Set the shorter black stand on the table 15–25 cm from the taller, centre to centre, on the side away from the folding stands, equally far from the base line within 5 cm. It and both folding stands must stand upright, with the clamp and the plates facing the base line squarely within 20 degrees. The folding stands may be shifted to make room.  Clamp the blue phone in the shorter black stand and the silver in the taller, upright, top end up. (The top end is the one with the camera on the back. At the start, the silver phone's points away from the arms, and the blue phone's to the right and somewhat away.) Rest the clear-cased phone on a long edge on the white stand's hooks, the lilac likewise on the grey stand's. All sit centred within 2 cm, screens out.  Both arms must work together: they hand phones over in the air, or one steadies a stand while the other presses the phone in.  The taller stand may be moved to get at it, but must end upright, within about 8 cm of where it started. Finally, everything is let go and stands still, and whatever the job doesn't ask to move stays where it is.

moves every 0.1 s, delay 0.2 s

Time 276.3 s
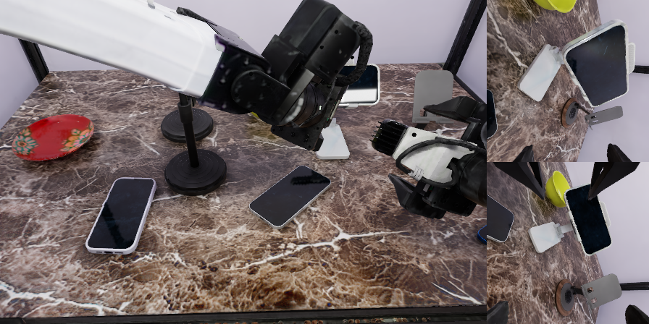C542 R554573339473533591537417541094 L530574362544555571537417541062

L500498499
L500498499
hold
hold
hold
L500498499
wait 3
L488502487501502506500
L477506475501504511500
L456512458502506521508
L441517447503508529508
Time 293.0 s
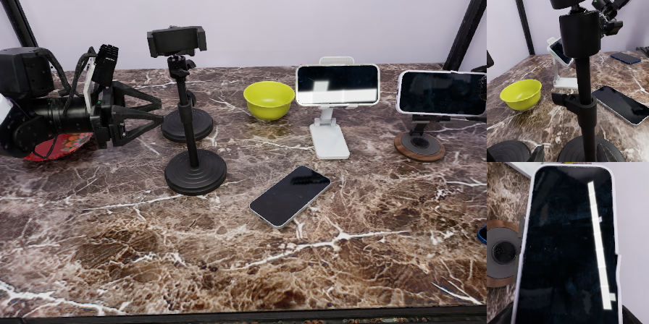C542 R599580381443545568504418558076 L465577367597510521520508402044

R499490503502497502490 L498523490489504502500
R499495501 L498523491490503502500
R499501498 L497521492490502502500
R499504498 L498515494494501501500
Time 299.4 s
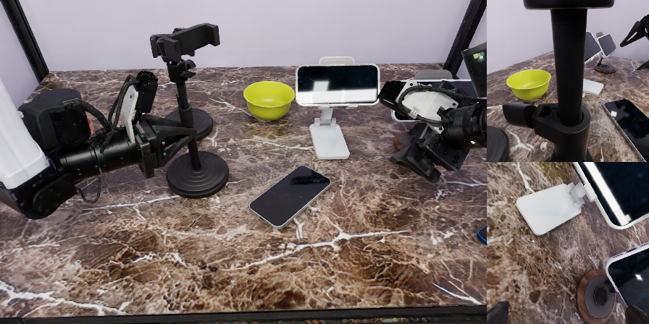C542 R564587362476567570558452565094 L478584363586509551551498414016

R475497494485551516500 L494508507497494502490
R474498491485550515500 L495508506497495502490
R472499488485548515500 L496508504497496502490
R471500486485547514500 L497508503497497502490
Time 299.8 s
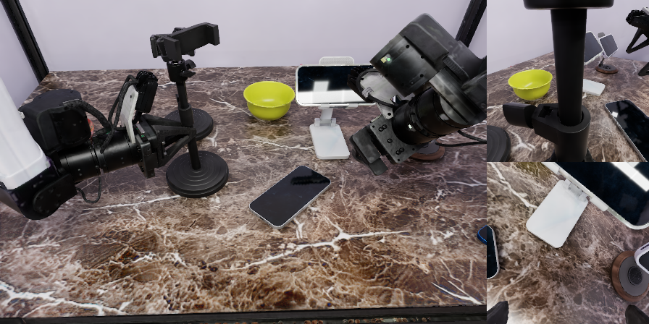C542 R552587359495577563585470543094 L477584364585508552553498415016

R470501485484546513500 L497508502497498502490
R469502483483545513500 L498508501498499502490
R467503481482544514500 L498508500498500502490
R466504478481543514500 L498507500498500502490
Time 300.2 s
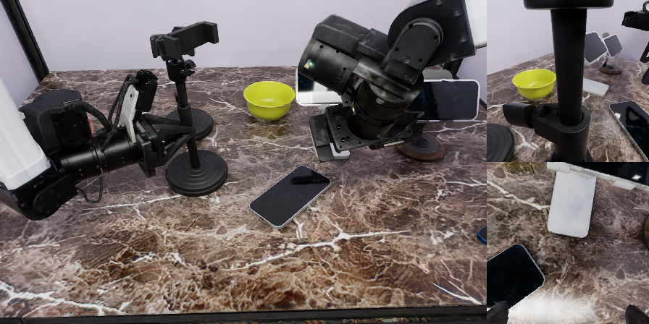C542 R540588355507587549599486510094 L477584365584508554555497416016

R464504477480542514500 L498507500498500502490
R462504476480541513500 L499506500
R460504476479541513500 L499506500
R461504476479539512500 L498506500
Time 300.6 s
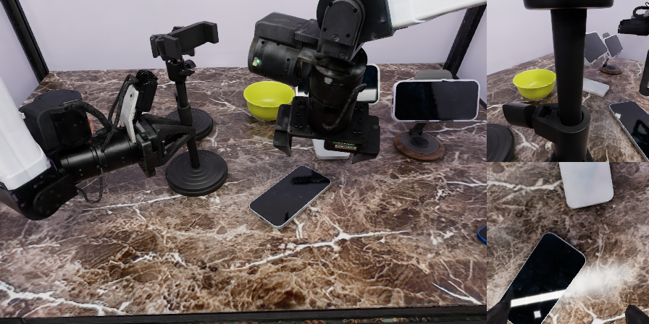C542 R527589351509595531596499474094 L477584365584508554555497416016

R463504477480538512500 L499506500
R472504480483531509500 L498506500
R479502484486525506500 L498506500
R487501489491517503500 L499506500
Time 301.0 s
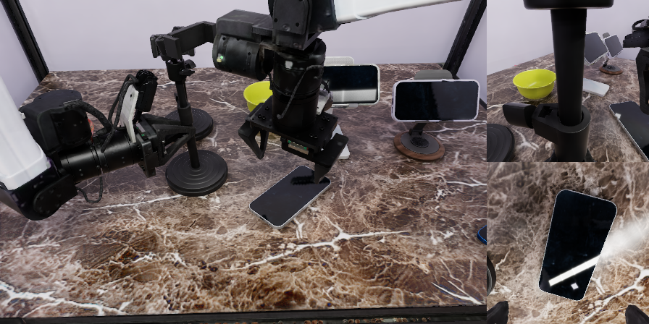C542 R515590345503599511582504443094 L477584365584508554555497416016

R492500494494511501500 L499506500
R497500497497506500500 L499506500
R497500499498504499500 L499506500
R497500500499503499500 L499506500
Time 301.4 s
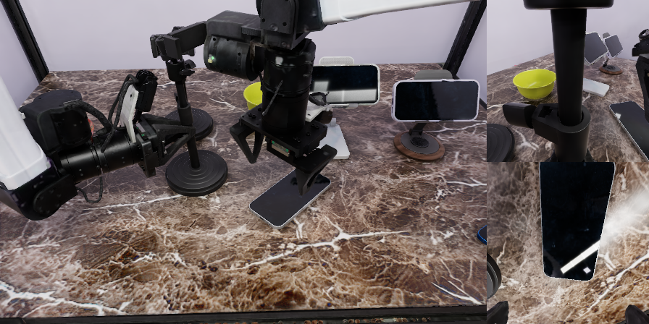C542 R511590342500600502572502431094 L477584365584508554555497416016

R498500501 L499506500
R498501501 L499506500
L498506500
L499506500
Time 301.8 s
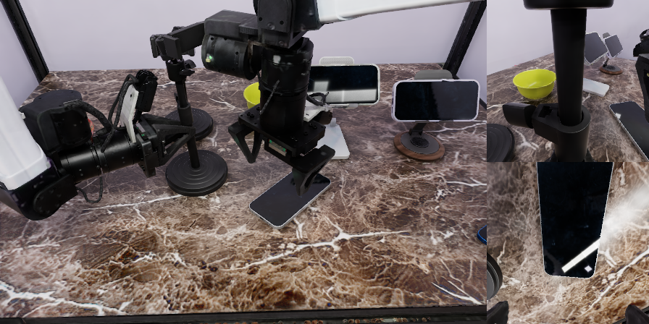C542 R511590342500600501570501429094 L477584365584508554555497416016

L499506500
L499506500
L499506500
L499506500
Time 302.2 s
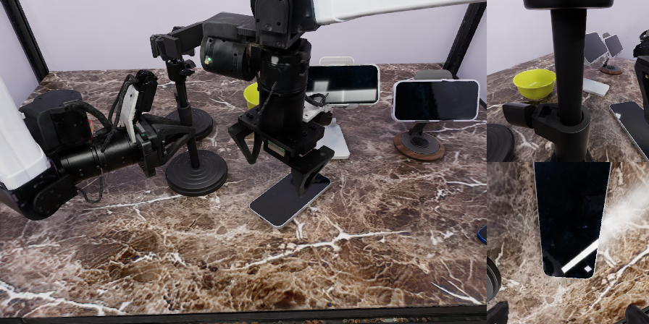C542 R511591342501600501570500428094 L477584365583508554555497416015

R500511500 L499506500
R499521500 L499506500
R499537500 L499506500
R501550499 L499506500
R501550499 L499506500
R499543501 L499506500
R496530502 L499506500
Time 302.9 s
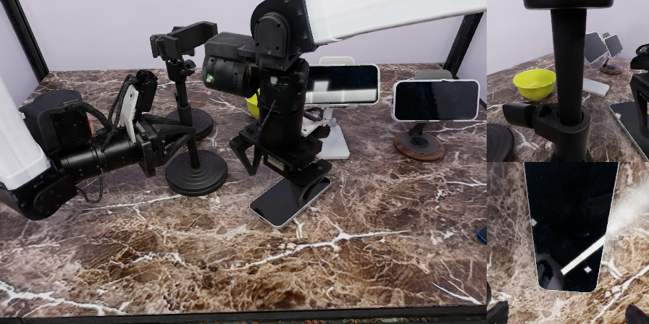C542 R511599341502600500570499428094 L477584365583508554555497416015

R497523502 L499506500
R499517501 L499506500
R502514499 L499506500
R503511498 L499506500
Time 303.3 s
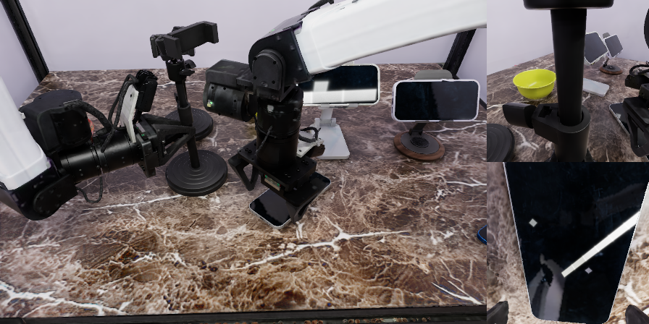C542 R510606342500600501570500428094 L477584365583508554555497416015

R504510498 L499506500
R505510497 L499506500
R505510497 L499506500
R505508497 L499506500
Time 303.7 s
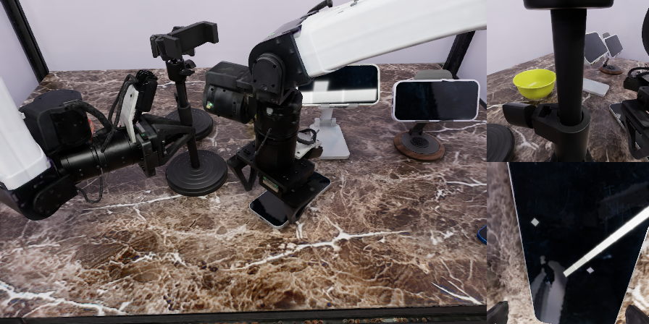C542 R509607342499600501570501428094 L477584365583508554555497416015

R502505499 L499506500
L499506500
L499506500
L499506500
